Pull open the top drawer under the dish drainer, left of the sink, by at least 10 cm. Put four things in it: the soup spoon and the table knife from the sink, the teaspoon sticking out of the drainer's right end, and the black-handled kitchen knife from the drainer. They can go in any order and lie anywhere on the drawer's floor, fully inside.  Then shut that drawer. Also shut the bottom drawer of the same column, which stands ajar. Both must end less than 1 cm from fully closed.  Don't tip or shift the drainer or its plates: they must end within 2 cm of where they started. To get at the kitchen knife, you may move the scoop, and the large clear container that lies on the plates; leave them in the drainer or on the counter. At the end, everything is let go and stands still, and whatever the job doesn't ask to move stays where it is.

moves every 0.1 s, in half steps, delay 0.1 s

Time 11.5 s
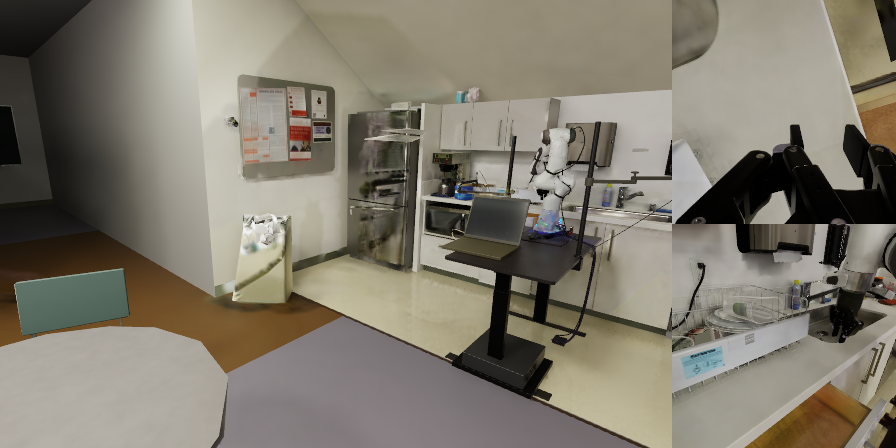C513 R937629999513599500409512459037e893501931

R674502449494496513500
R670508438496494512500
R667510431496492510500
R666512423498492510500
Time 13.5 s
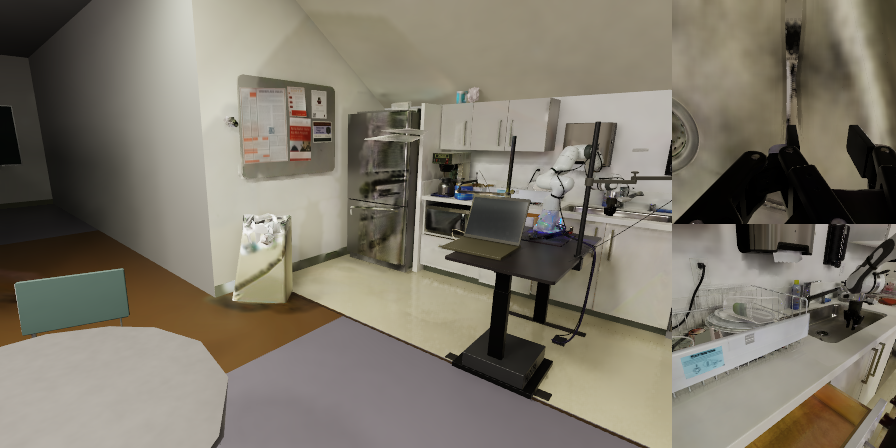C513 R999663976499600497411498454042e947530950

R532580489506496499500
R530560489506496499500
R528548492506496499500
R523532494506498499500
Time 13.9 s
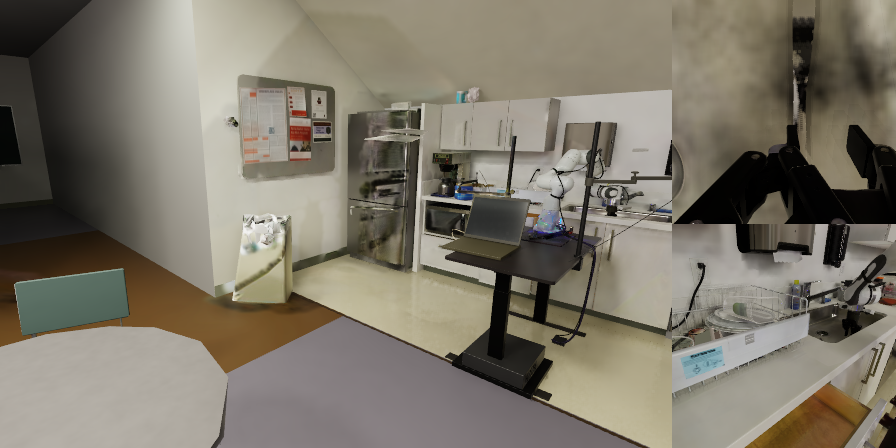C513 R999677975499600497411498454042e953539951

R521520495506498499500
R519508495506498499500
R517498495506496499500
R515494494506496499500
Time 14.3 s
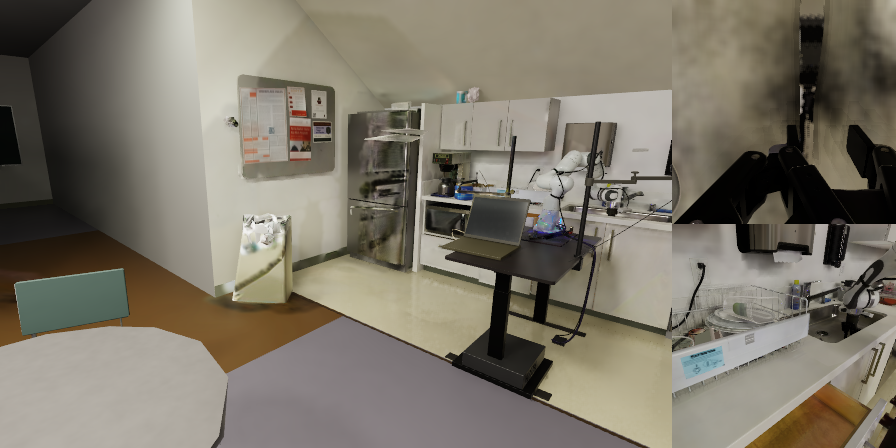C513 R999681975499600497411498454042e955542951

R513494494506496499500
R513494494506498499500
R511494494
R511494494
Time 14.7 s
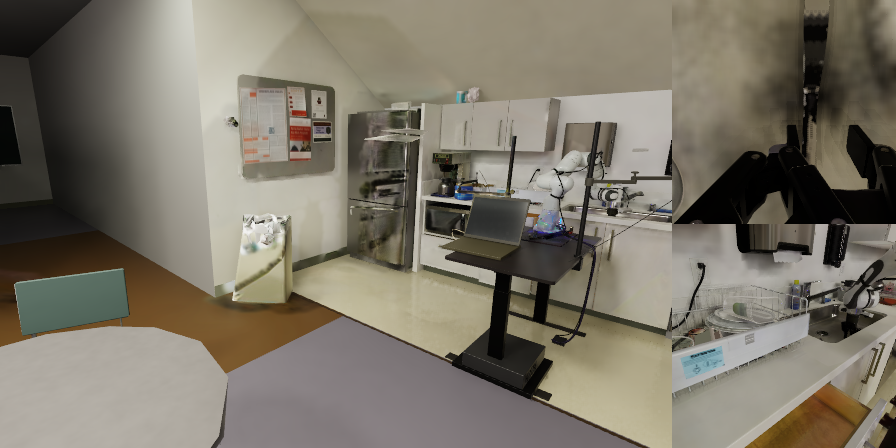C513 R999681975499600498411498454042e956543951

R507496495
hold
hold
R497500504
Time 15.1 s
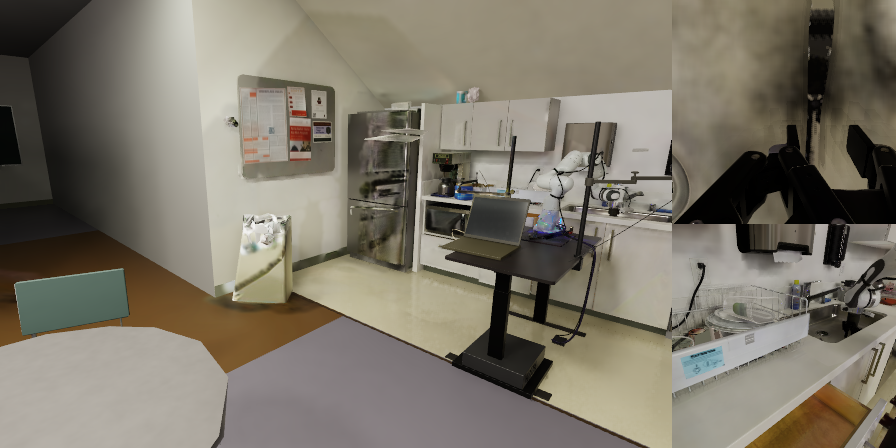C513 R999681974500600500412500453042e956543950

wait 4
R507506493
R512514490
R516522486
R516530488
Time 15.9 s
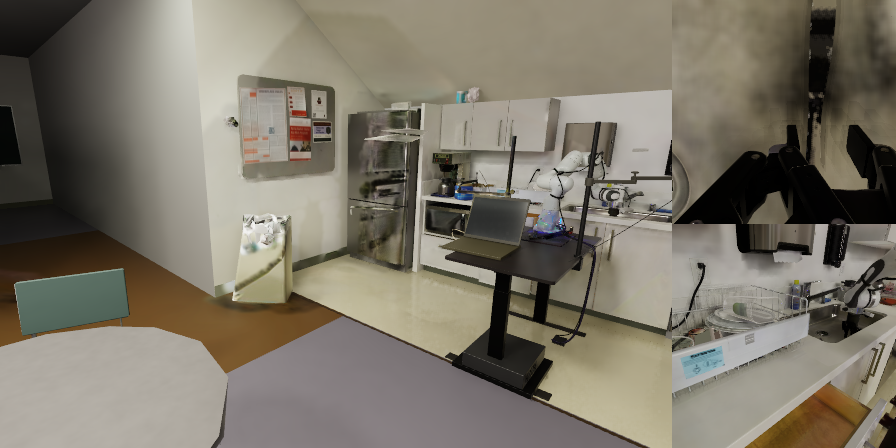C513 R999681974500600500412500453042e957543950

R513534492
R511532498
R508530501
R508526501
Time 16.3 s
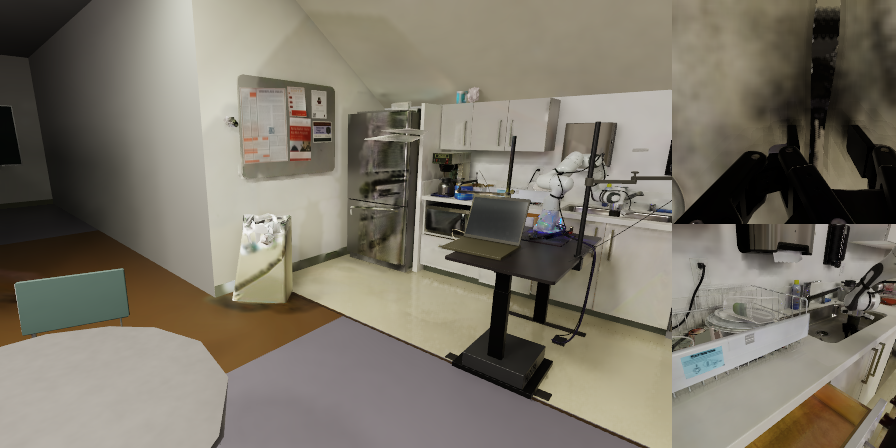C513 R999685973500600499411499453042e958546950

R508526503
R506530501
R504530501500498500460
R504526501500498500460
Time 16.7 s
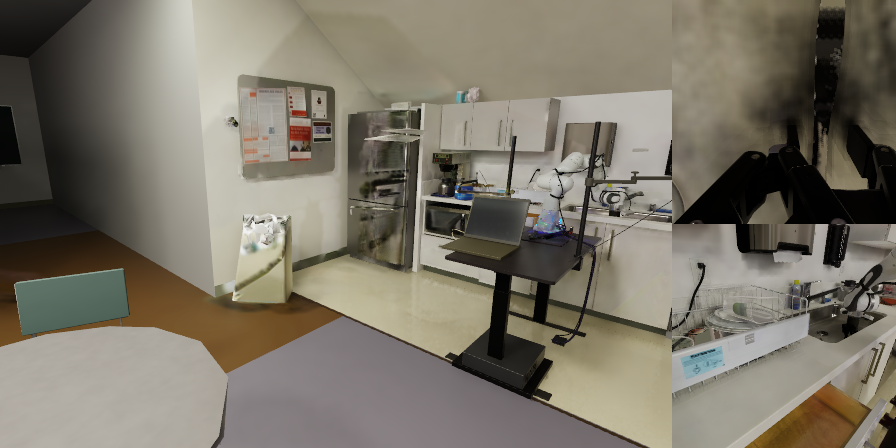C513 R999686973500600499412500453040e958547950

R504528501500498500462
R500524500500498500472e510522502
R500524500500498500481
R498518500500498500489e510522502
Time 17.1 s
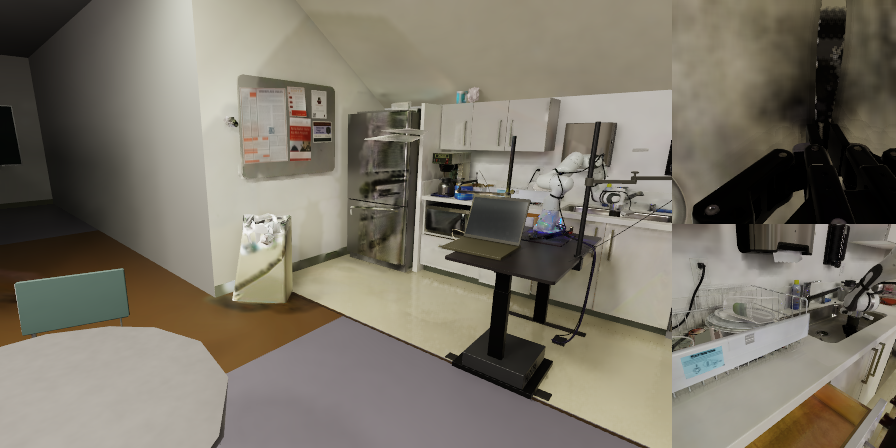C513 R999686973500600499412500453012e958546950

R498518500500498500489
R498518500500500500489e510522502
R498518498e510522502
R498518498e510522502
R498518500e510522502
R498518500e510522502
R498518498e510522502
R498516500e510522502
R498516500e510522502
R498514498e510522502
R500500500
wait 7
R498480502
R495460503
R491412509
R484364514
R471328516
R458310510
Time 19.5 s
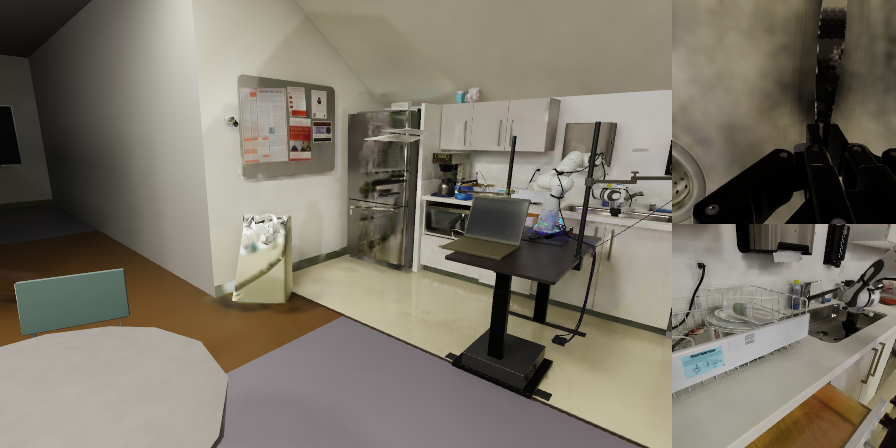C513 R999677975502600501412502453012e956542949

R447306504495502505490
R439314500493502505490
R409336510491502505490
R383356520491502505490
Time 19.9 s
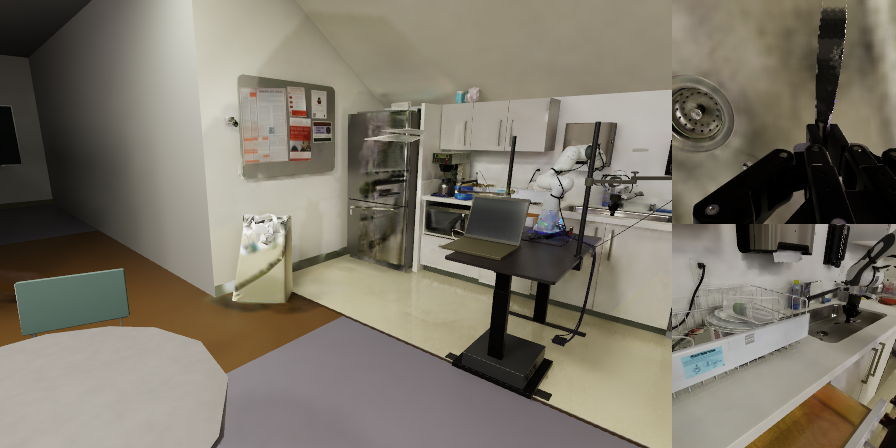C513 R999650980502600503413503451012e946528947

R347398534491502505490
R321430545491502503490
R304456550489502502490
R298468551492502501490
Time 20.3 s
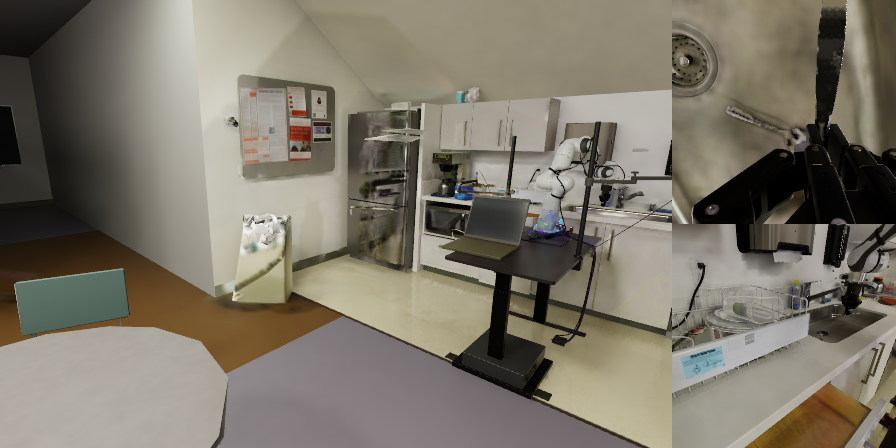C513 R999636990500600503413501450012e933516946

R301472552492500499490
R308472551494500497490
R312470549495500495490
R318470548495502493490
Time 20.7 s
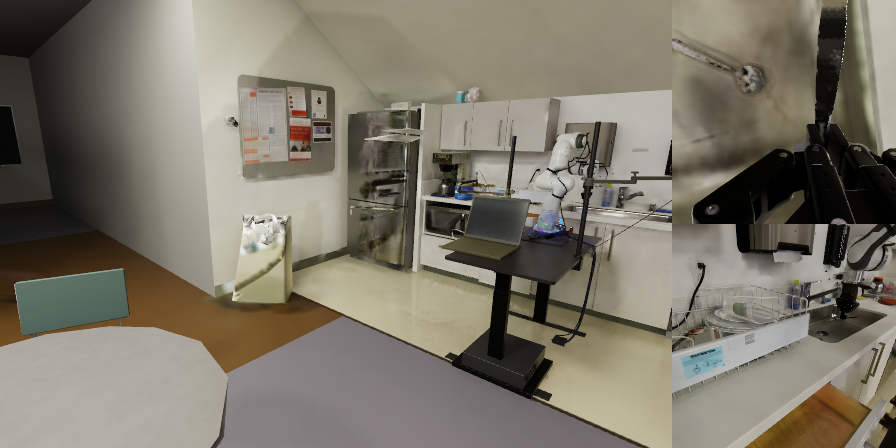C513 R999634999497600501414498448012e919509944

R320470548495502493490
R322470549497502493490
R326472549497500493490
R330474548497500493490
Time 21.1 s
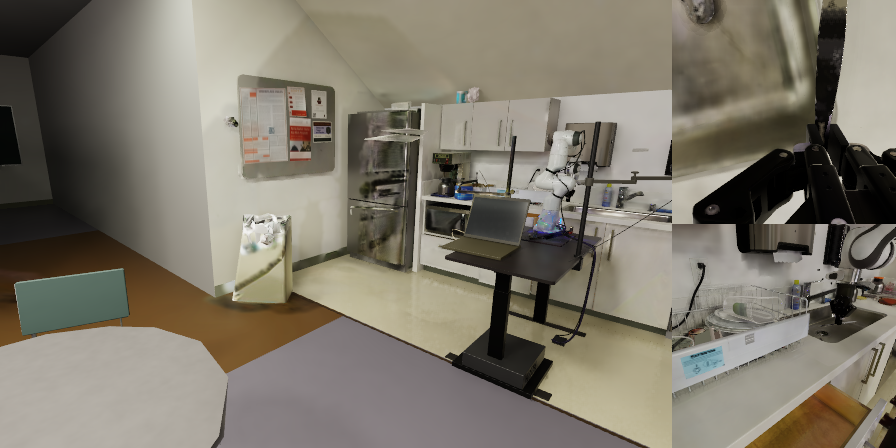C513 R975631999497600501415498447012e908504941

R331478546497502493490
R333482546497502491490
R333488544497502493490
R333494542497502493490
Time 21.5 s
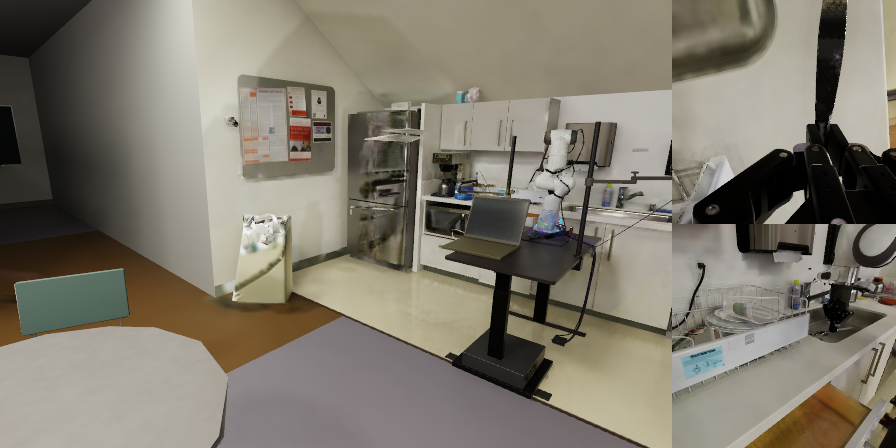C513 R948629999497600500416497445012e900502939

R334500539497502493490
R336504539497504495490
R336508537497504495490
R336514539499504496490
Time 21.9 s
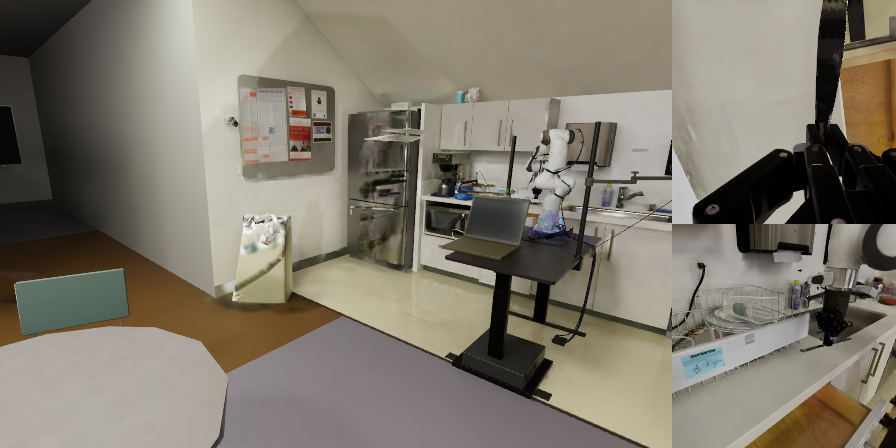C513 R920630999497600499418497444012e895502940

R336520541
R337524545496504497490
R338524551
R341524560
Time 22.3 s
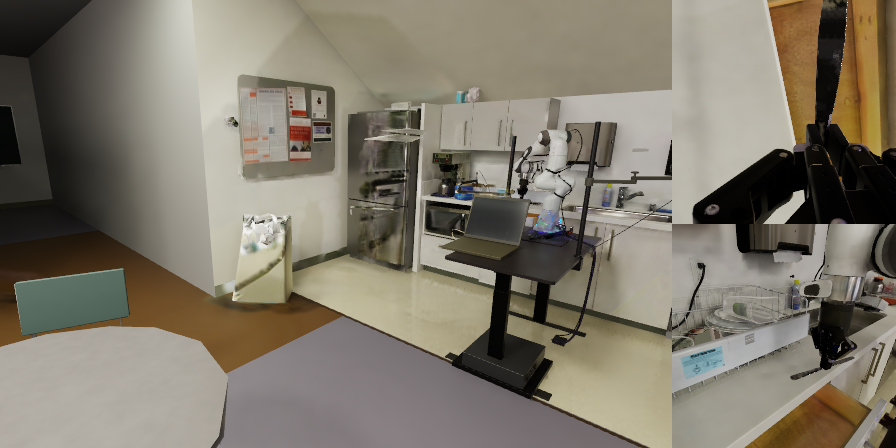C513 R892632999496600499418496443012e892503943

R353540560496502497490
R361558559
R397588549
R427610541496504499490
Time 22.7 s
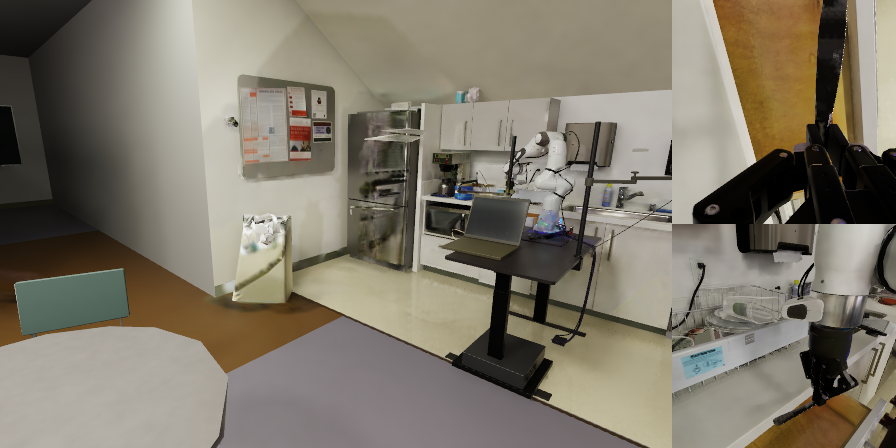C513 R868637999495600498418495442012e891507954

R459630530496504499490
R482640525496504499490
R497634522496506497490
R501622520496506497490
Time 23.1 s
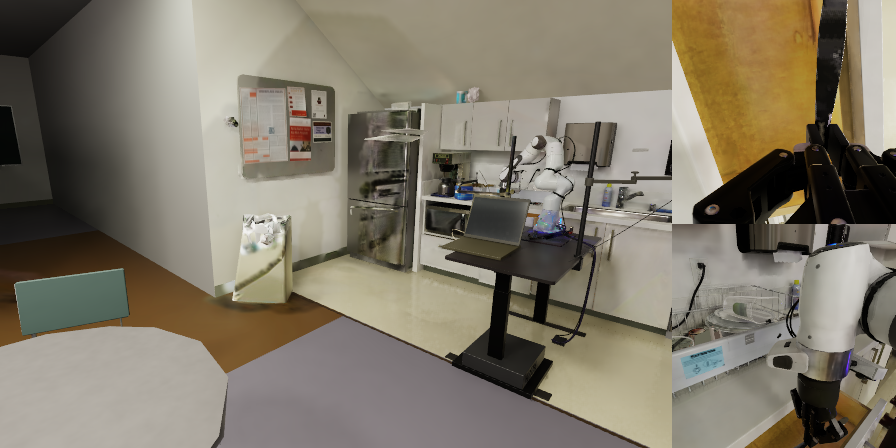C513 R859655999492600496418492443012e893515969

R505600521499512496490
R508584524499516494490
R514574525501520492490
R516568525501522492490
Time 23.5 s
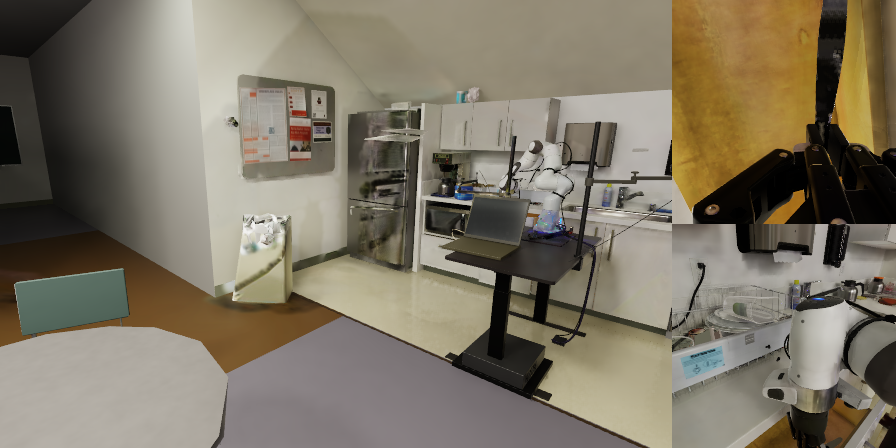C513 R859671999490599495416489448012e894525980

R519568523501522492490
R519568523501522492490
R519564521501520492490
R517558519501516492490
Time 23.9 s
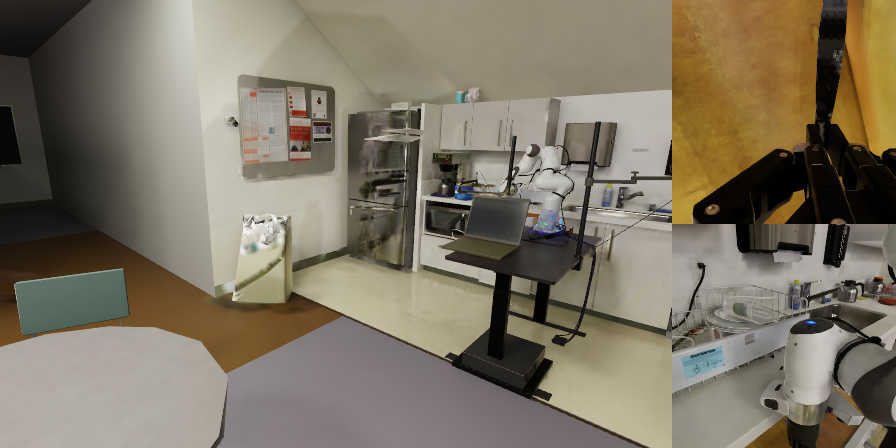C513 R861682999490599496410489457012e893531985

R512544516501512492490
R508530513501506492490
R506516511501504492490
R509506509501502492490
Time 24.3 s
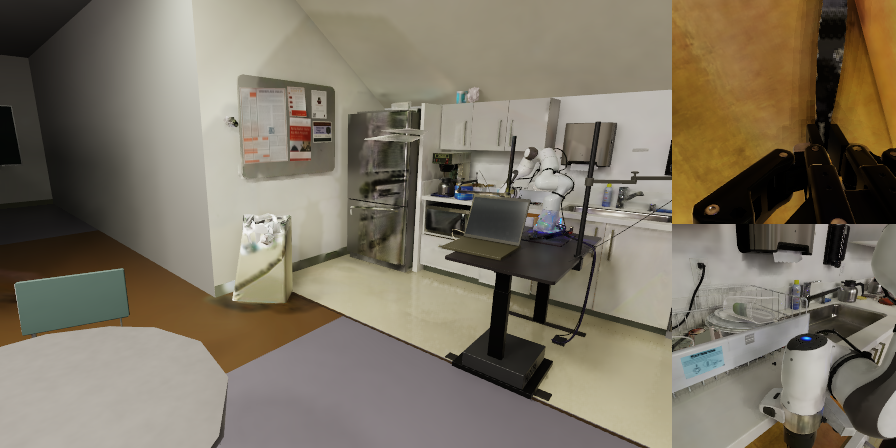C513 R861689999490599496408489462012e893536989

R509500507501502492490
R511498506501502492490
R510498504501502492490
R510498504501500492490
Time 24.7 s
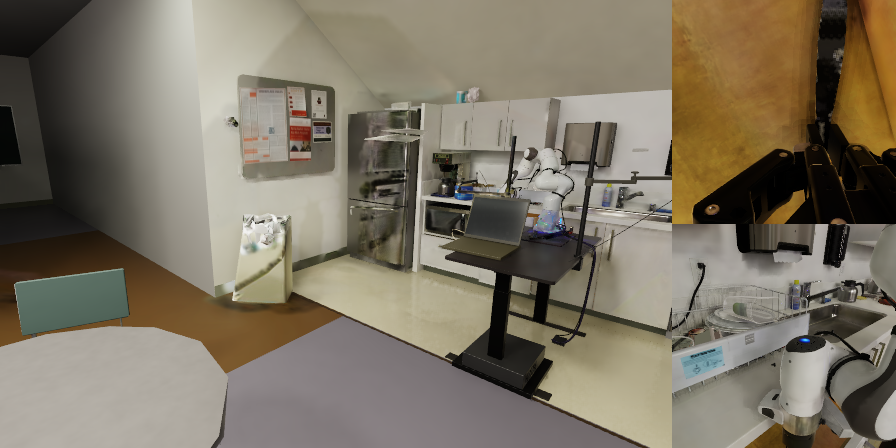C513 R861689999490599496408489462012e893537990

R508498501501500492490
R506498501
R504498499
R502496498
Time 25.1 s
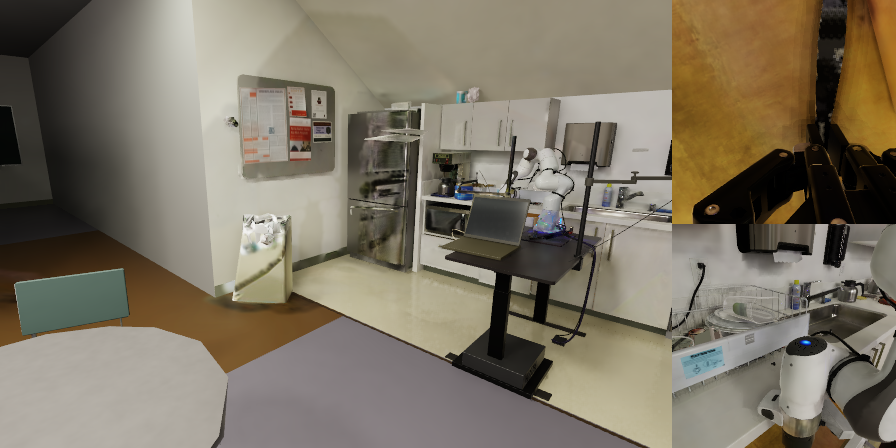C513 R862689999493600497408492462012e891537990

R502496498
R502496498
R502496498
R502496498
R500496498
R501496496
R501498496
R501498496e510500500
R501498494
